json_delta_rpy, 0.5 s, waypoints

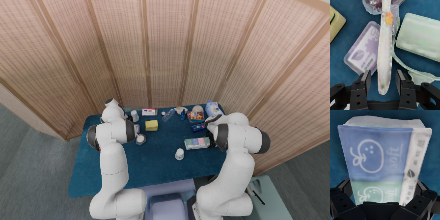R 465 -353 23, -3 31 -95, -99 -11 -1, 85. L 618 329 53, -7 -33 -94, -66 72 -20, 38. Camera -81 59 1148, 63 -4 -78, -3 -100 3

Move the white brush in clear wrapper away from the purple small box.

{"right": {"position": {"x": -2.8, "y": -0.2, "z": 0.1}, "rotation": {"roll": -0.2, "pitch": 0.2, "yaw": 0.0}, "grip": 0.99}, "left": {"position": {"x": 4.9, "y": 1.2, "z": -6.3}, "rotation": {"roll": 0.4, "pitch": -0.3, "yaw": -0.1}}}
